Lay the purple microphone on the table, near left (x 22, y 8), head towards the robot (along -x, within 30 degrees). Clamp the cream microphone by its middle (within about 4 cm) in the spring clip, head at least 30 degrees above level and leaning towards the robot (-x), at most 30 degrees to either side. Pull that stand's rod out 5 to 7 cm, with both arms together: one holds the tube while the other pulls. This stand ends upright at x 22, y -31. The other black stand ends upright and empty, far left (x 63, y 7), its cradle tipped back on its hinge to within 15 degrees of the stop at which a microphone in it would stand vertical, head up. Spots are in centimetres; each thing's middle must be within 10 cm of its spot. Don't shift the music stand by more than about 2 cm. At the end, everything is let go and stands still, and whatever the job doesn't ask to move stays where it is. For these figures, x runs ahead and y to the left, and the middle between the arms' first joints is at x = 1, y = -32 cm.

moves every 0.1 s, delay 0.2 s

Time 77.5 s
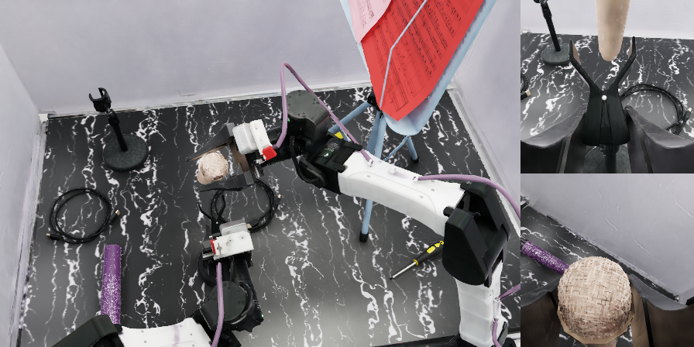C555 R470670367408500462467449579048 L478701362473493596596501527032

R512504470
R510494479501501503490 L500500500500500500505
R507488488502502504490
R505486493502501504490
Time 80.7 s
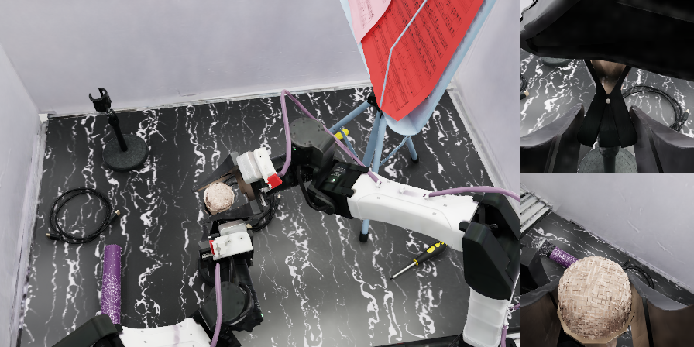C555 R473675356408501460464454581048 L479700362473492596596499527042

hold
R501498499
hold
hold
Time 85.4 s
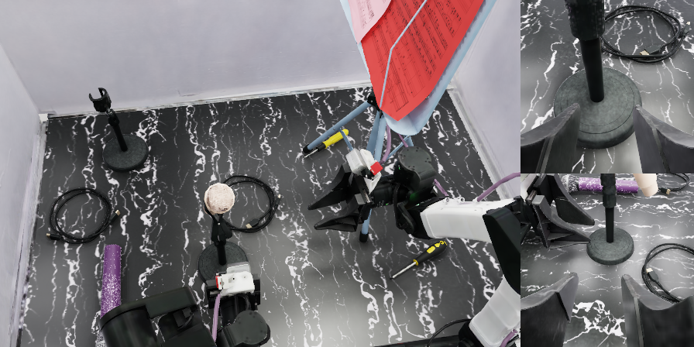C555 R525708370402502479479501598039 L483734354485509598599499515048

hold
hold
hold
hold
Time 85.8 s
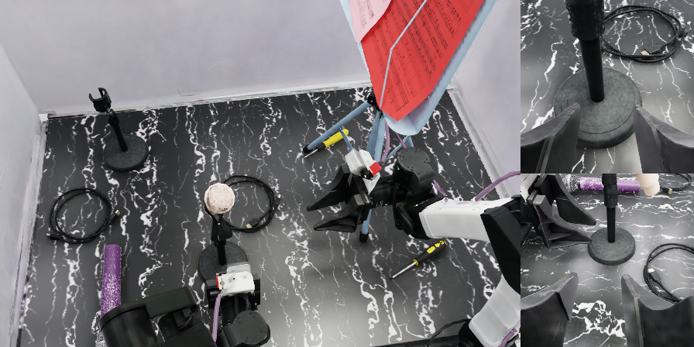C555 R525708370402502478478502598039 L483734354485509598599500515048

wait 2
L497504504500493500500
L494509508500486500500
L490511518500482499500
L486512525500481499500
L482509527500486499500
L484506526500492499500
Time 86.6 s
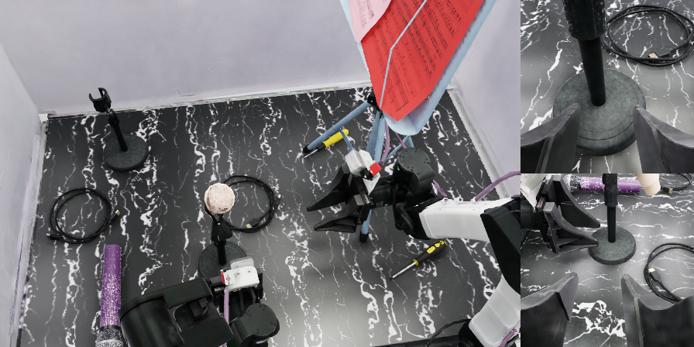C555 R525708370402502478478502598039 L482736358475509596597501525048

L492501517501498498500
L502497511502502497500
L508496506502504497460
L508497504501503498460
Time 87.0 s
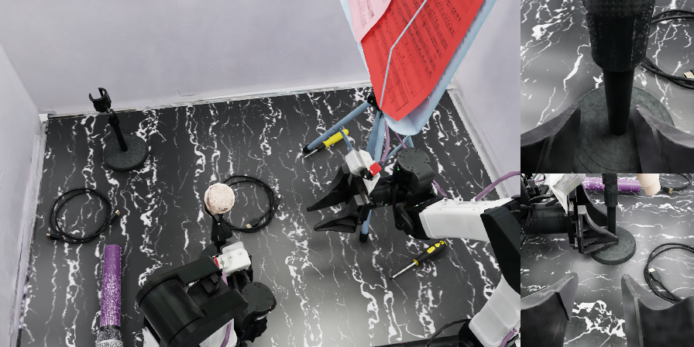C555 R525708370402502478478502598039 L476739364463510592593502537048

L506498503501502498464
L504499502500501499483
L504499501500501500484
L504499501500501500484
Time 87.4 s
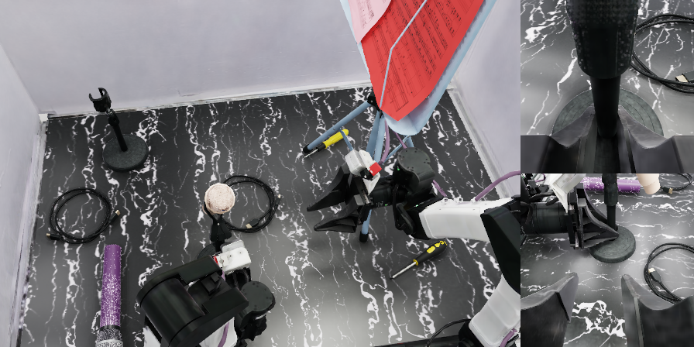C555 R525708370402502478478502598039 L477738365465510593593500536017

L503499501
L503499501
L502499500
hold
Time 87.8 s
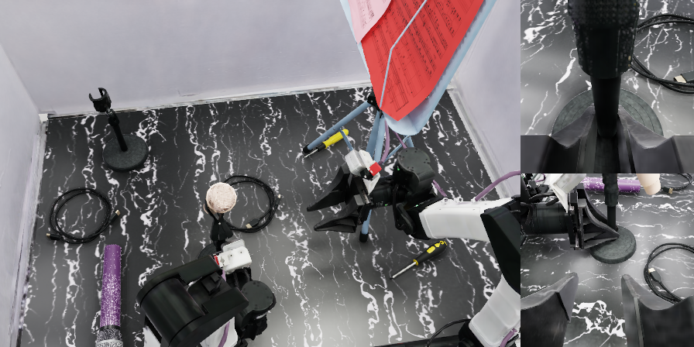C555 R525708370402502478478502598039 L477738365465510593594500535017

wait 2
L501493502503499496490
L503487503506499493490
L504465502508498491490
L507444500509498489490
L511431498509498489490
L515430497509499489490
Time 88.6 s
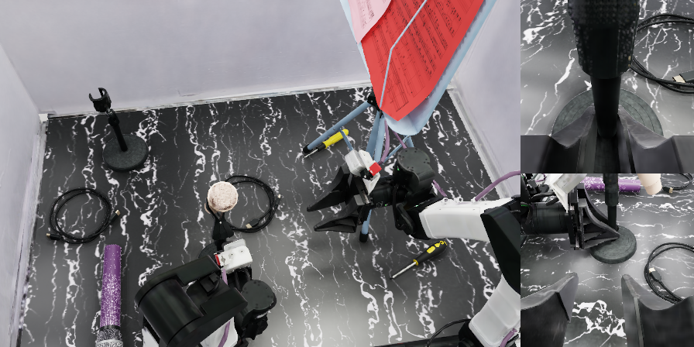C555 R525708370402502478478502598039 L477736365465510593594500535017

L524455498504502494490
L532479499500505499490
L543491502500509500490
L552491505502511497490
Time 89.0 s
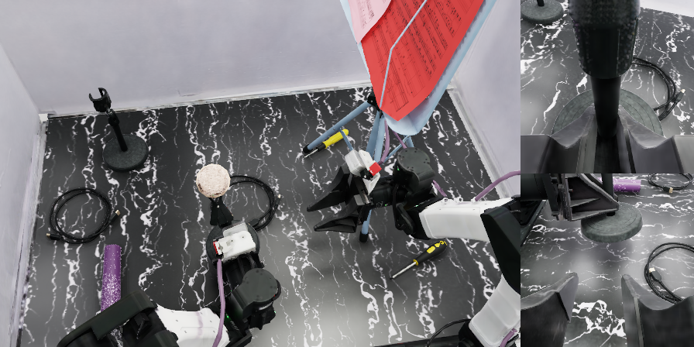C555 R525708370402502478478502598039 L484717366469505595594488531017

L558487508504513495490
L561482510505514493490
L556484510506513491490
L550487510507512490490
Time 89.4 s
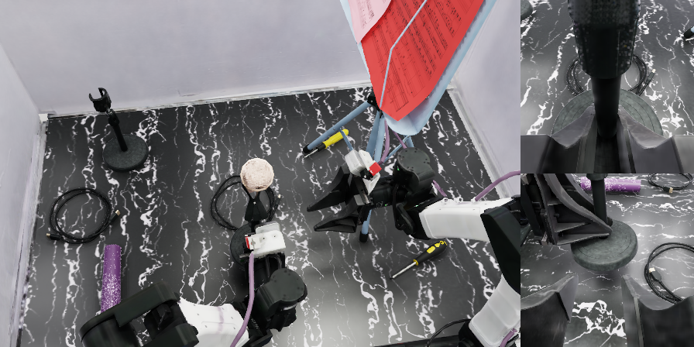C555 R525708370402502478478502598039 L498718366481508598598495520017

L536501510507508489490
L524512510507504489490
L514518507505502491490
L509520505504501492490
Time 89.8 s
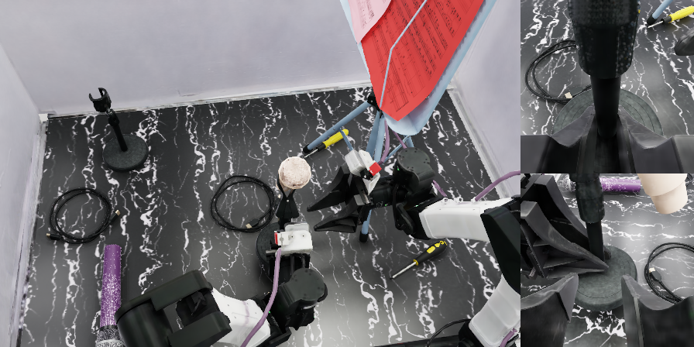C555 R525708370402502478478502598039 L511723368492509599600498508017

L503521502503500495490
L499525499502500497490
L498515499502500496490
L498503499503499495490
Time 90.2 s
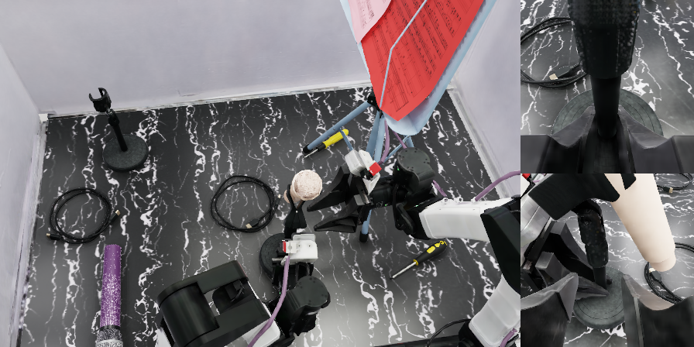C555 R525708370402502478478502598039 L513736369495512599600504505017

L496502498
L496502498
L496502498
L496502498
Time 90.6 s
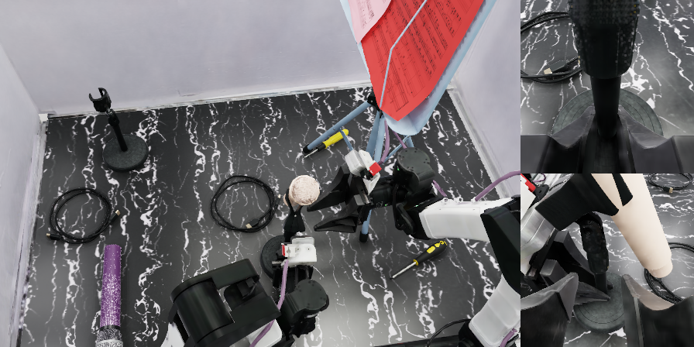C555 R525708370402502478478502598039 L513738369495511599600502505017

L496501498
L497501499
L497501499
hold
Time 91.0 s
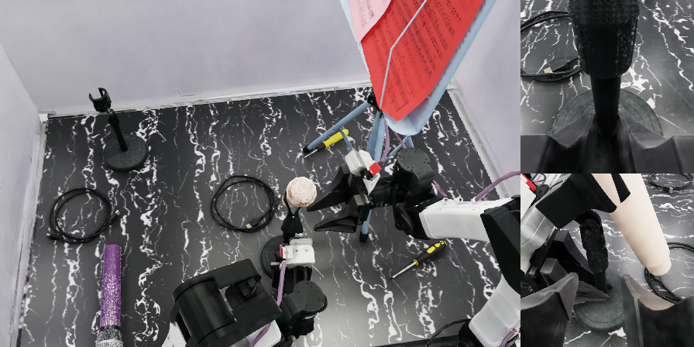C555 R525708370402502478478502598039 L513738369495510599600500505017

hold
hold
hold
R490499495500494500500
